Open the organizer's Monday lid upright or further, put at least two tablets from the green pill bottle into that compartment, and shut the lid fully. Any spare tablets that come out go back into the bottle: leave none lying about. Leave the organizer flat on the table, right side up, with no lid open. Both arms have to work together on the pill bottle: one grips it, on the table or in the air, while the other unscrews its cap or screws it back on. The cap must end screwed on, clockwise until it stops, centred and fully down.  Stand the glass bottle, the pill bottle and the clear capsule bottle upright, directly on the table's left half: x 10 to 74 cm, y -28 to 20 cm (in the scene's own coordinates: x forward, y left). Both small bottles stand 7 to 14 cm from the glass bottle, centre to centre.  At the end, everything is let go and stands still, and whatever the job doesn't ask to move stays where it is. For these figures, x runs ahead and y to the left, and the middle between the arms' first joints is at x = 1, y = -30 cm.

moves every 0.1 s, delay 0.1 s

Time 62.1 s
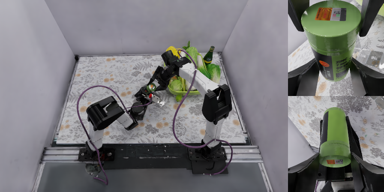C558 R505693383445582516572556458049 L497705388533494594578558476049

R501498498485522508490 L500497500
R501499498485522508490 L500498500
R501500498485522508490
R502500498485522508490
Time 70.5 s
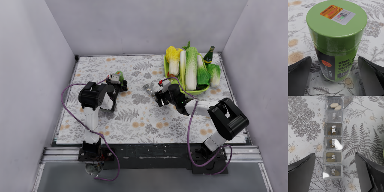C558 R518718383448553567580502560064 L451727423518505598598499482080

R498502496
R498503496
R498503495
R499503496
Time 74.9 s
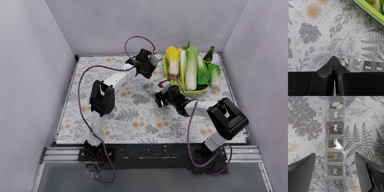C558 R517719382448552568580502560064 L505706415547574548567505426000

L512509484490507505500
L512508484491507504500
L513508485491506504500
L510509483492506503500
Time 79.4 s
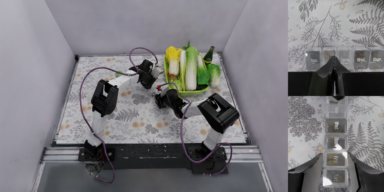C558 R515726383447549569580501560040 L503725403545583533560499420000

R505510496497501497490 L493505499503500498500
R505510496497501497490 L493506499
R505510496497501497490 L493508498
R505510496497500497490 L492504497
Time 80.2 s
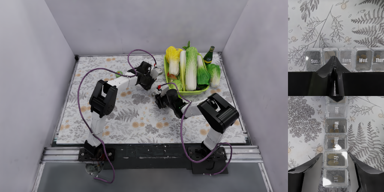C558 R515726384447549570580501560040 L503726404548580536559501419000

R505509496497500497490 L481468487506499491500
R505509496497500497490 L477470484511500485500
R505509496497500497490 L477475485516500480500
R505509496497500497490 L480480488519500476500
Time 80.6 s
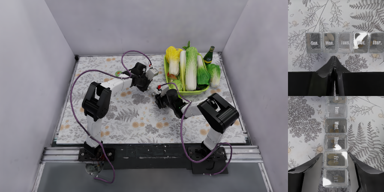C558 R515726384447549570580501560040 L496722398551577538560499420000

R505509496497500497490 L483482491521501474500
R505509496497500497490 L487480494523501473500
R505509496497500497490 L490475497523501474500
R505509496497500497490 L495472500520501477500
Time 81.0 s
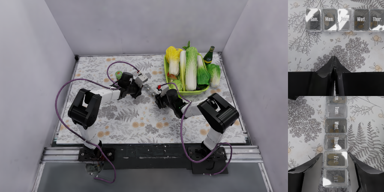C558 R515726384447549570580501560040 L488723392564561547561498421000

R505509496497500497490 L497471501518501480500
R505509496497500497490 L498472500516501482500
R505509496497500497490 L496477497513501485500
R505509496497500497490 L495481495511501487500
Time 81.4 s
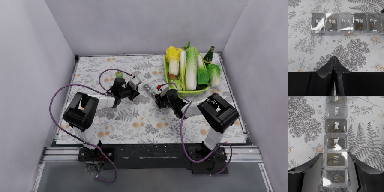C558 R515726384447549570580501560040 L485721391572544554560500420000

R505509496497500497490 L495482496510500488500
R505509496497500497490 L495483495510500489500
R505509496497500497490 L494484494509500489500
R505509496497500497490 L495485495508500490500
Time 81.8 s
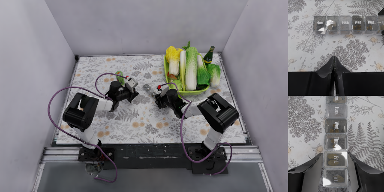C558 R515726384447549570580501560040 L484719390575534557560500420000

R505509496497500497490 L496487496506500492500
R505509496497500497490 L498489497504500495500
R505509496497500497490 L499493496502500496500
R505509496497500497490 L498496495
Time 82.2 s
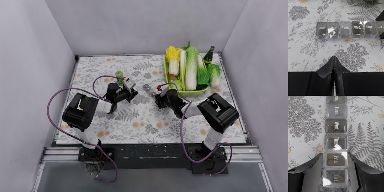C558 R515726384447549570580501560040 L483717390577526558560502420000

R505509496497500497490 L498497495
R505509496497500497490 L497498496
R505509496497500497490 L498497498
R505509496497500497490 L499495500
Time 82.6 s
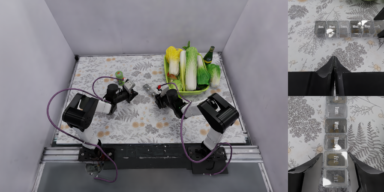C558 R515726384447549570580501560040 L483717389577525558560500420000

R505509496497500497490 L500496500
R505509496497500497490
R505509496497500497490
R505509496497500497490 L500502499
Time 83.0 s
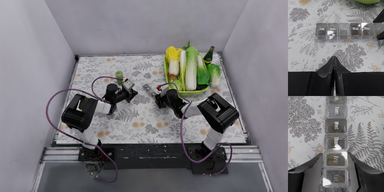C558 R515726384447549570580501560040 L483715389577524559560500420000

R505509496497500497490 L500502500
R505509496497500497490 L500502500
R505509496497500497490 L500502500
R505509496497500497490 L500502500
R505509496497500497490 L500502500
R505509496497500497490 L500502500
R505509496497500497490
R505509496497500497525 L497500497498499501500
R505509496497500497525 L494497494498498502500
R505509496497500497523 L485489486495494504500
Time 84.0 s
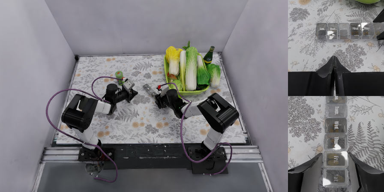C558 R516728383448551569580501560051 L483715389577524559560500420000

R498495501 L477482479493490506500
R498495500 L479486483493490506500
R498492500 L475489481490488508500
R498489500 L471499477485487509500
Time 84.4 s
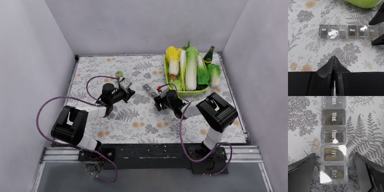C558 R517729382450553569581500559064 L479706384574524563564502424000

R498486499 L467501472482486511500
R497471498 L461488466482483512500
R497455498 L455483463481480513500
R498434500502500502500 L451478460479477514500
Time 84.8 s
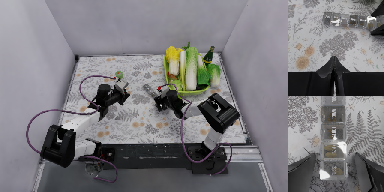C558 R519729381452556567581500559064 L471700376564536568572500431000

R496414506506501505500 L448477457478476514500
R491420512509501508500 L460494467480482512500
R500428513509503508500 L465504470480485511500
R511442512507506507500 L469509474481486510500
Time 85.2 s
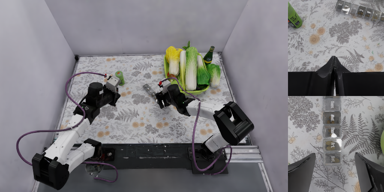C558 R520715379454559567582499558064 L460688366549547573583500444000

R519443514507508507500 L471502475483487509500
R523432519511511509500 L476492482490489507500
R526428521514512510500 L481491487493491505500
R528429520514513510500 L485496490494492505500
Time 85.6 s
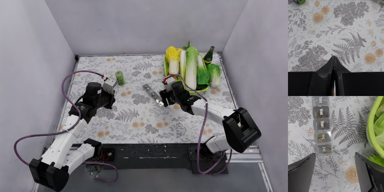C558 R528710379461562568586497552064 L454688360539559570588499452000

R519440517513510510500 L489499494495494504500
R520441516513510509500 L492498497497495503500
R522440513513511509500 L494497499498497502500
R529436512514513509500 L496495501499497502500
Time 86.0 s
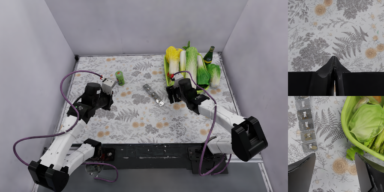C558 R538703380469560573591495542064 L452688358535563569589499455000

R521437514515510510500 L497494502
R522438511515510510500 L497494502
R524441507515511509500 L498496502
R531439504515513509500 L498500501
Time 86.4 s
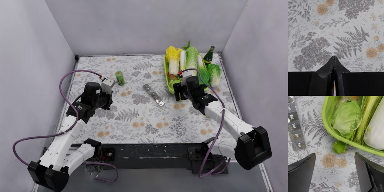C558 R547697379477559578595495532064 L451687358534563570590500457000

R523441506515511509500 L499502501
R525441510515511509500
R528444513515511508500
R531446513515511507500
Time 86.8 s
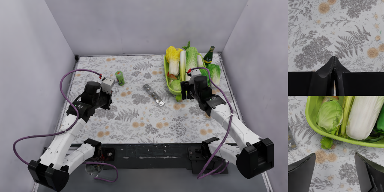C558 R557691378486557581598494521064 L450687358532565569591501458000

R531447523516510507500
R526448532517508507500
R524451540517506506500
R522454546517504506500
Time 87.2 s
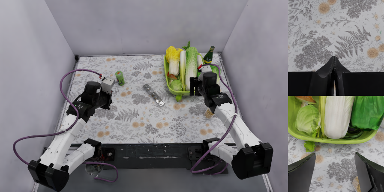C558 R570688381498557582600495506064 L450687358532565569591501458000

R520451551519502505500
R520447556521502505500
R512446547521500504500
R512446547522500503500
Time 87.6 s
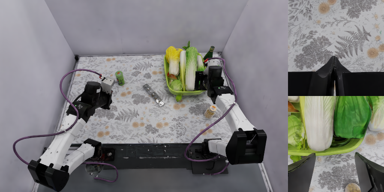C558 R578689390504559581600496498064 L450687358532565569591501458000

R515445549522500502500
R521445555522502502500
R517447547521501502500
R508447535521499502500
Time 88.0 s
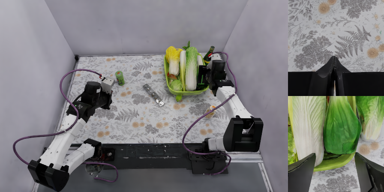C558 R584689399507558582600497494064 L450687358532565569591501458000

R509445537521499501500
R516444546521501501500
R516445544521501501500
R519448545520502501500
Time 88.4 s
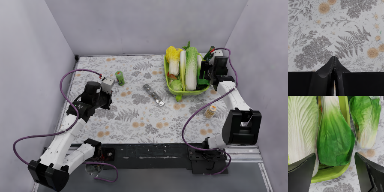C558 R588688406509556582600497491064 L450687358532565569591501458000

R512449535520500500500
R516446544521501500500
R520448549521502500500
R525450555520503500500
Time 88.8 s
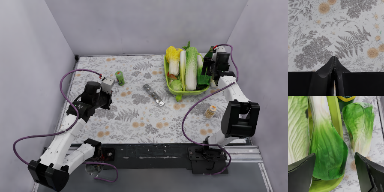C558 R593688413512556582599497487064 L450687358532565569591501458000

R524456558520503500500
R520461556520502500500
R516463553520501500500
R511459544520500499500
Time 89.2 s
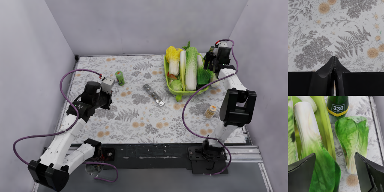C558 R599692424515556582599497484064 L450687358532565569591501458000

R509456540521499499500
R508454537521499499500
R507453537521499499500
R507455535520499500500
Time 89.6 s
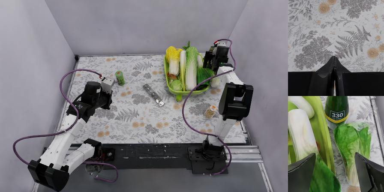C558 R601696431515556582599498483064 L450687358532565569591501458000

R506455532520499500500
R506452530520499500500
R506449529520499499500
R506449529520499499500
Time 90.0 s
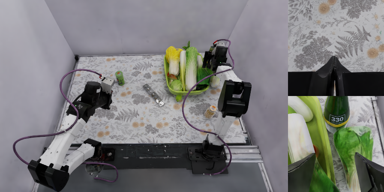C558 R601699434515556582599498483064 L450687358532564570591501458000

R506450529520499499500
R506452529520499500500
R505451527519499500500
R505449525519499500500
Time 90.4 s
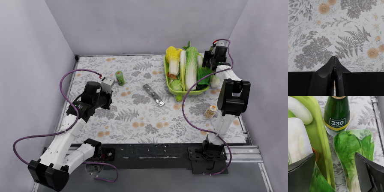C558 R602700436516555582599498483064 L450687358532564570591501458000

R505446523520499499500
R505445522520499499500
R504446522519499499500
R504447521519499500500
